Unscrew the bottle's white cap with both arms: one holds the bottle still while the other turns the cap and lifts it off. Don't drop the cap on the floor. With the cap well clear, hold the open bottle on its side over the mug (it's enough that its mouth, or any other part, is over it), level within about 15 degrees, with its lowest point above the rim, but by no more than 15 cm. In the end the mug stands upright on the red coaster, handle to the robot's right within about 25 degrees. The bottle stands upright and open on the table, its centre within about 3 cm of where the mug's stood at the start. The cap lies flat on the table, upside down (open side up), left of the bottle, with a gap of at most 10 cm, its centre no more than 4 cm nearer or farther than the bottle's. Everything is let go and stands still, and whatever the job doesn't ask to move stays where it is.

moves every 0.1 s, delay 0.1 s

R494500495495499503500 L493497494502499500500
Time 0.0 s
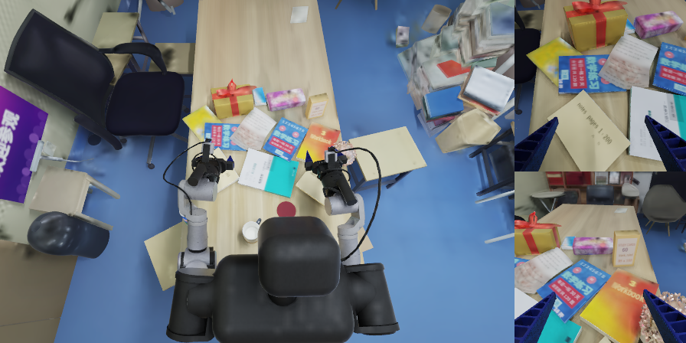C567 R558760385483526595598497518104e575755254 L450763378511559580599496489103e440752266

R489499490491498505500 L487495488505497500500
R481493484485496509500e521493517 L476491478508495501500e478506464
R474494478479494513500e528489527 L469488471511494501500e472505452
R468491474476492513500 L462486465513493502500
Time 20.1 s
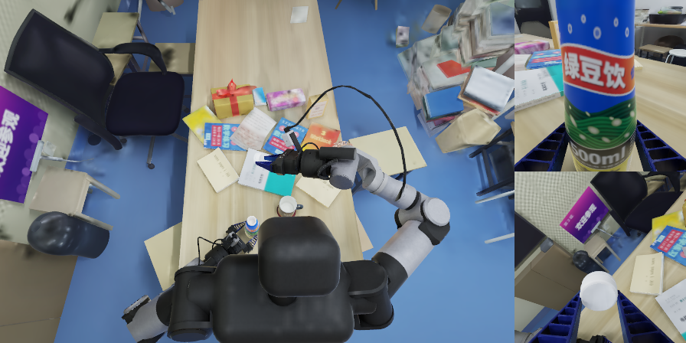C567 R493715349412536532547554570041e611698295 L489797309573513567568500427068e408738224

L500509501
L500502501
hold
hold
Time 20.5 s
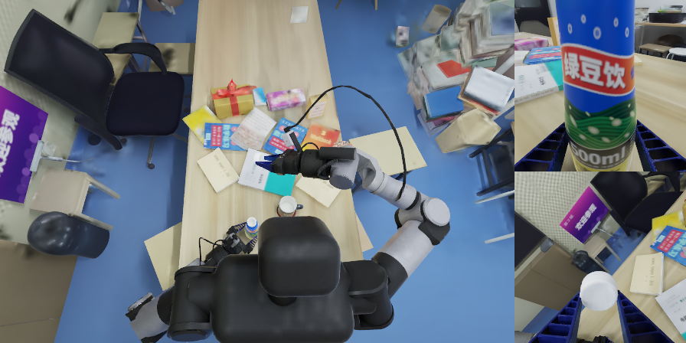C567 R493715349412536532547554570041e611698295 L489800309573513567568500426068e409740226

L500501500499500500536
L500501500499500500536
L500500500500500500529
L499499501500500500509
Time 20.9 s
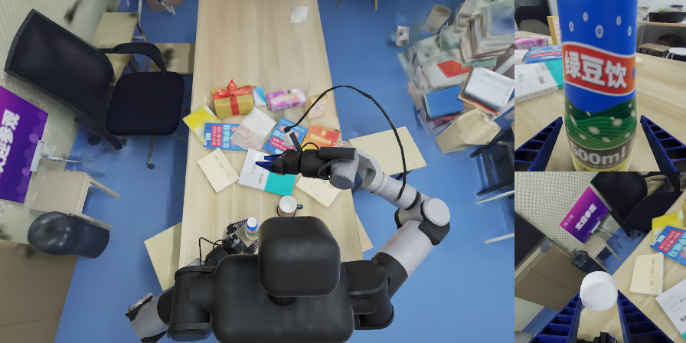C567 R493715349412536532547554570041e611698295 L489800308573513567568499426097e409740226

hold
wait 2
R499505499500500502490 L494494495
R498511498501500503490 L488487489
R497522496502500505490 L477476482498499499500
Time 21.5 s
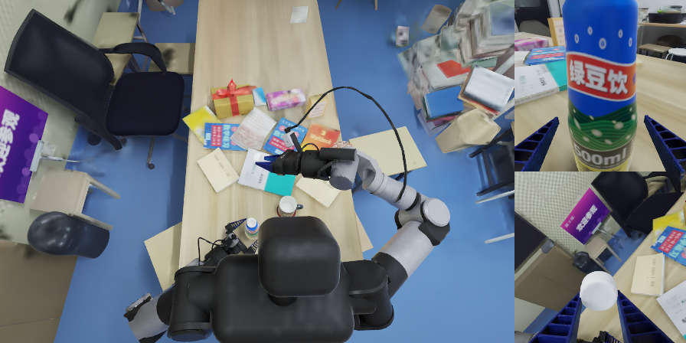C567 R493716349412534532547554570041e611700294 L488798308573513567568499426102e407737225

R495528494502500507490 L470466479497499498500
R495538492502500509490 L466459496488500491500
R494542491503500511490 L465456514479500484500
R494546491502501512490 L469454531475501480490
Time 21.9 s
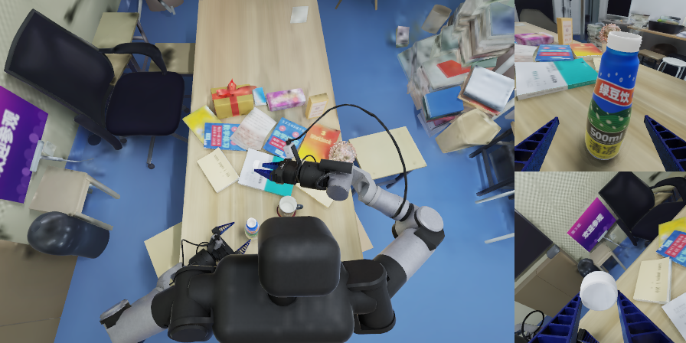C567 R491728347408522533540556573041e612712288 L475785304574515566568481429102e396722224

R494544493502501512490 L475455537471501477490
R496538495501502511490 L488458538468501476487
R500521499500502506490 L499476522481501485492
R500519499500501505490 L503478521481501485500
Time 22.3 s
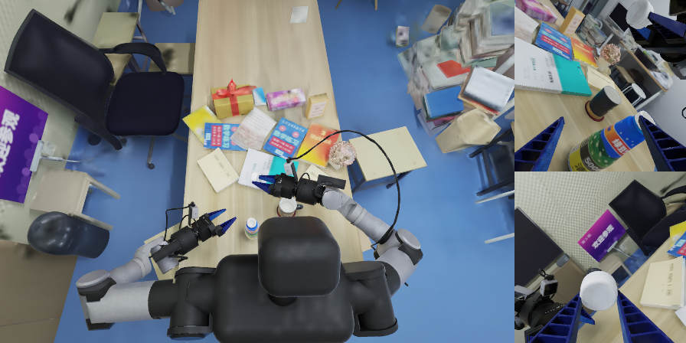C567 R488744343406507534532559574041e605734275 L466768318579516559553434447088e385704242

R499510501502500504490 L501485516482500487500
R499516499499501504490e482520483 L513479523480501485492
R499514500502501505490 L527477525467500476492
R499516498500501504490 L529475526471500478490
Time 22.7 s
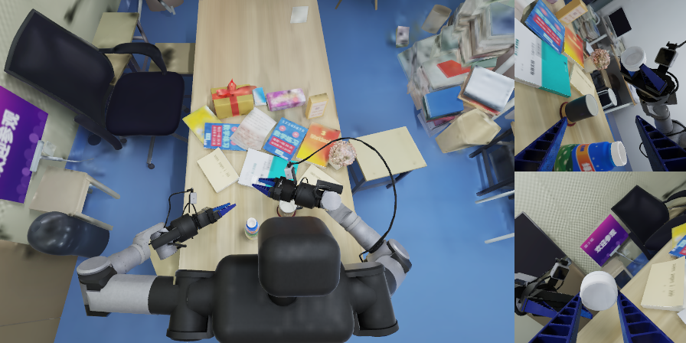C567 R488750342406500535528559576041e599742269 L470760326583514554532408475080e385701251

R500510501500501503490 L525482520476500482494
R500504501 L518488514484500487495
R500502501 L512492509490500492500
L505497504495500496500
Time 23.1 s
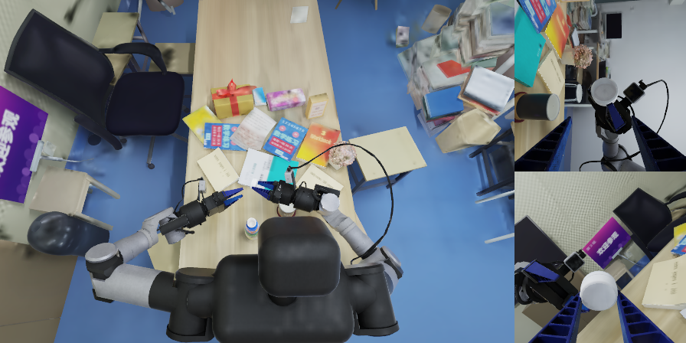C567 R487754342406497535527560576041e594747265 L478752334586509551507400505071e387703259

L502500501
hold
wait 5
L507501505
L514501511
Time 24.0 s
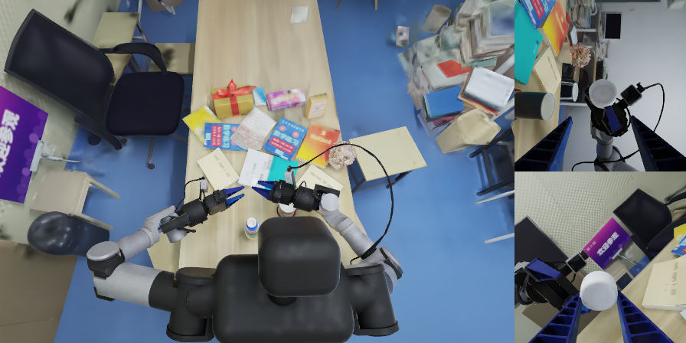C567 R487753342406497535526560576041e594747265 L480752335586508551505400508071e388704261

L521500515500501500491
L524500517500500501491
L519500514501500501493
L513499510
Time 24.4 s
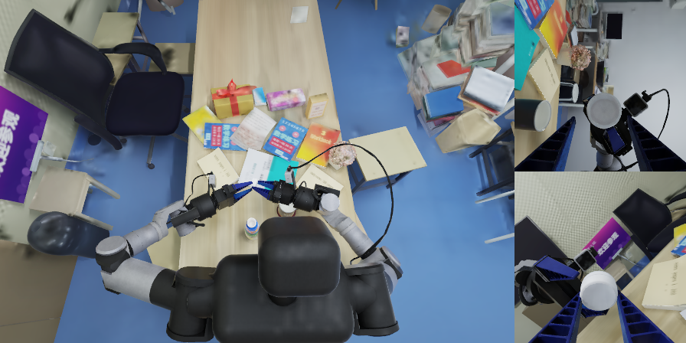C567 R487753342406497535527560576041e594747265 L488753341586509550505400508062e391709265

L505501506500500500460
L501500502500500500460
L500500500500500500460
L500500500500500500460
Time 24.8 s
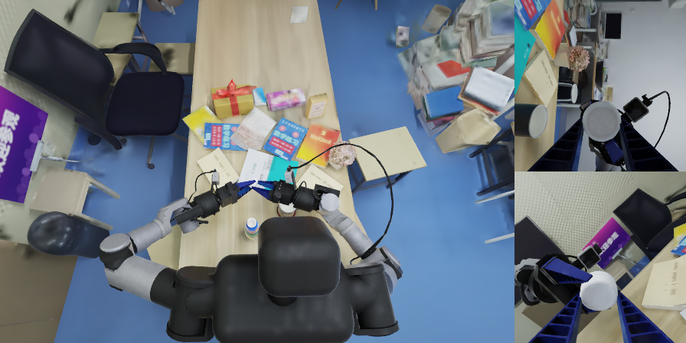C567 R487754342406497535527560576041e594747265 L490753343586508550505400508041e392711267

L500500500500500500460
L500500500500500500460
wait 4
R500499500500500500525
R500500500500500500525
R500500500500500500521
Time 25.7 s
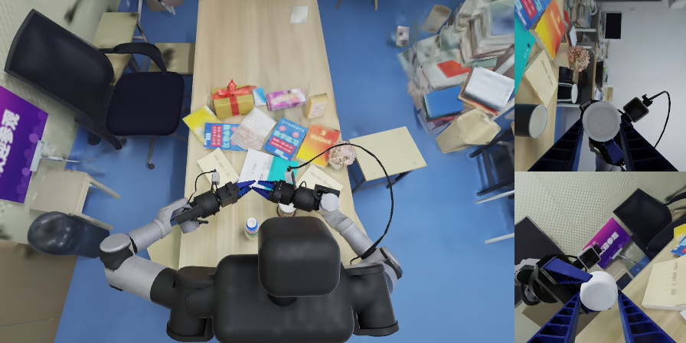C567 R487753342406497535526560576052e594747265 L490753343586508550505400508041e392711267

hold
hold
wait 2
R508500497 L491499496
R515500494 L483498491
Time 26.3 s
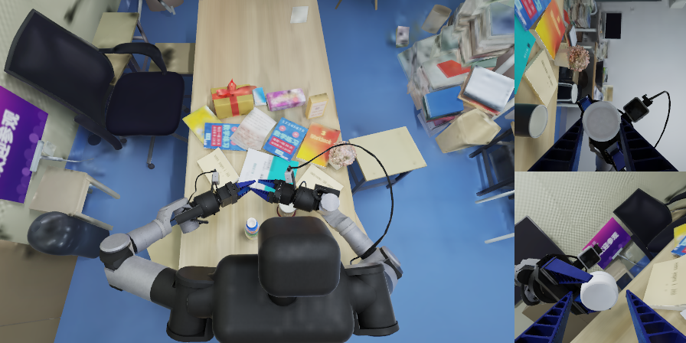C567 R488753342406497535526560576064e594747264 L490753342586508550505400508041e392710267

R526502490 L471507482506503507490
R533502487 L465515476512507512490
R533503488e507501474 L466530476519511521490
R528502489e502502476 L472541477526515527490
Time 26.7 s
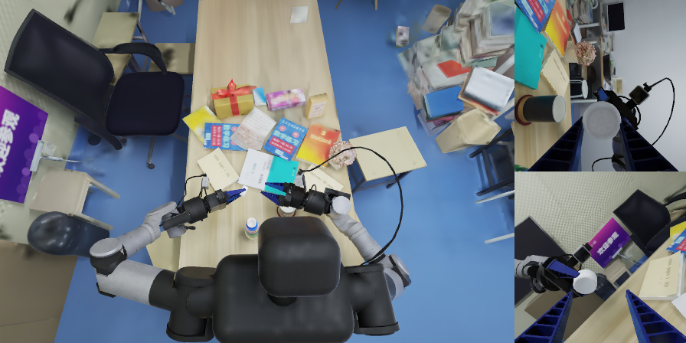C567 R498754338406497535526560576064e599746258 L479757334588514545518402493041e389704263

R520500493 L475542478528516528490
R513500495 L475541479528516528490
R507501497 L474542479527515528490
R502501498e494504495 L474542478527515528490
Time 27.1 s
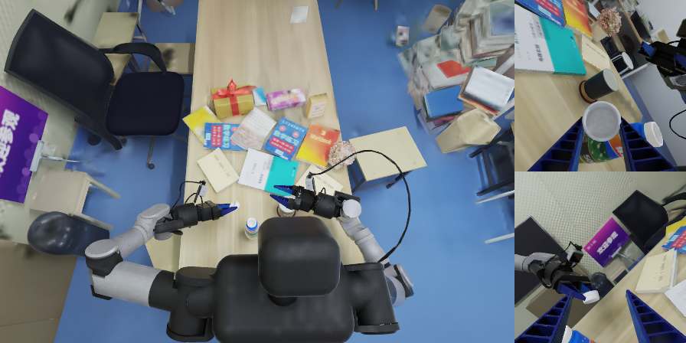C567 R506754336406497535526560576064e600746252 L469775324587536533549430448041e387701260

Re491506496 L476541477527516528490
L477540477526516528490
L482540479522513523490
L487541481518510519490
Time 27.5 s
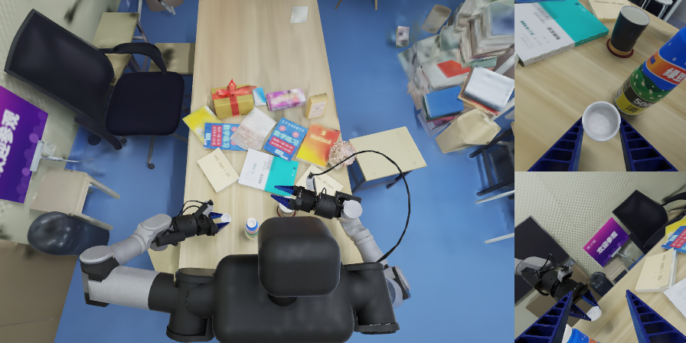C567 R506754335406497535527560576064e598747251 L459793315575558533552479417041e386700256

L497537485511506511490
L504532489505503504490
Re492505497 L504530495
Re491505497 L505529496
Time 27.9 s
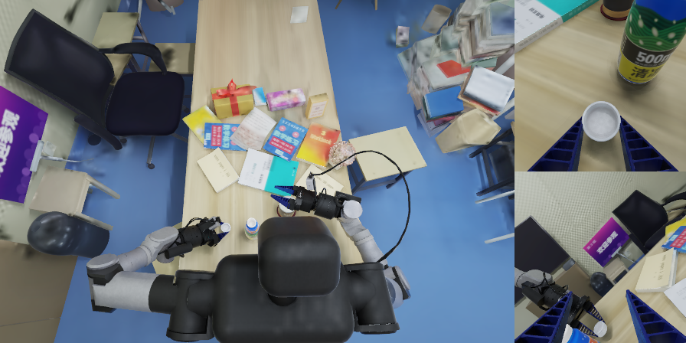C567 R506754335406497535527560576064e598747251 L458807309569563536546499411041e387708252

R501499502 L504523497
R501500501 L503517496
L501509498
L501503499
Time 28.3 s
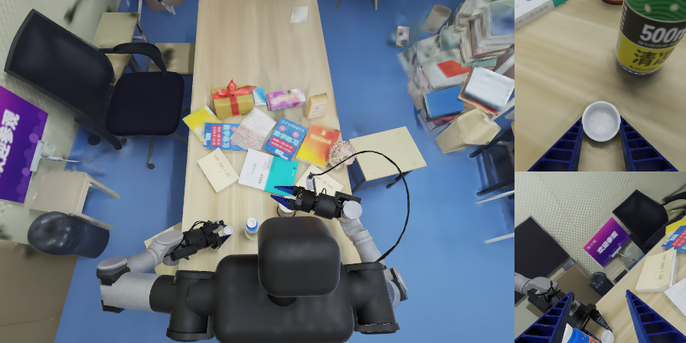C567 R506754335406497535527560576064e596748250 L460816308568563536547500412041e390716251

hold
L499502499
L499502499
L500501499
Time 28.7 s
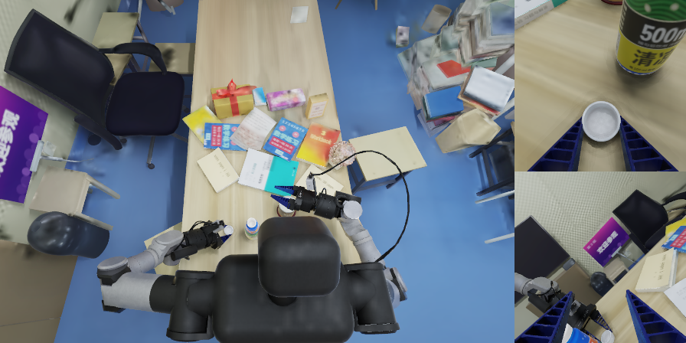C567 R506754335406497535526560576064e596748250 L460816308569563536547500412041e390716251

L500501499
L499502499
L499502498499500501524
L499502499499500501524
L499501499500500500520
L499499501
hold
